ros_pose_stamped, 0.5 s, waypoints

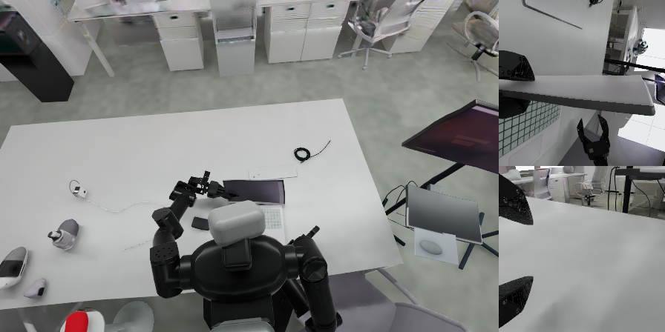R 193 -385 83, 51 -67 -54, -32 43 -84, 69. L 431 4 95, -24 -94 -24, -96 20 20, 5. Camera -107 -37 1415, 48 -3 -88, -9 -100 -2
right_pose: {position: {x: 0.1927, y: -0.3852, z: 0.0826}, orientation: {x: -0.280, y: 0.832, z: -0.454, w: 0.154}}
right_gripper: {position: 0.0693}
left_pose: {position: {x: 0.4312, y: 0.0042, z: 0.0949}, orientation: {x: 0.544, y: -0.570, z: 0.325, w: 0.523}}
left_gripper: {position: 0.0051}

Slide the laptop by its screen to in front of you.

right_pose: {position: {x: 0.1928, y: -0.3850, z: 0.0827}, orientation: {x: -0.285, y: 0.830, z: -0.453, w: 0.158}}
right_gripper: {position: 0.0687}
left_pose: {position: {x: 0.4330, y: 0.0079, z: 0.0952}, orientation: {x: 0.545, y: -0.571, z: 0.325, w: 0.521}}
left_gripper: {position: 0.0000}
